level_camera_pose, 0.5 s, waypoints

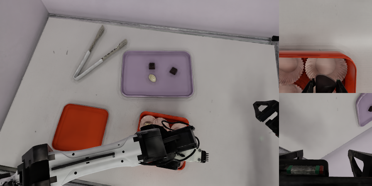R 390 583 158, -3 75 66, -78 -43 45, 90. L 111 684 43, 38 92 -6, -18 1 -98, 27. Camera 758, -1 93 37, 100 1 0
R597646290497575566422457545090 L528671261538592494482501402027

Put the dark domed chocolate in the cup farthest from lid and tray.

L529683261537593494482501402017
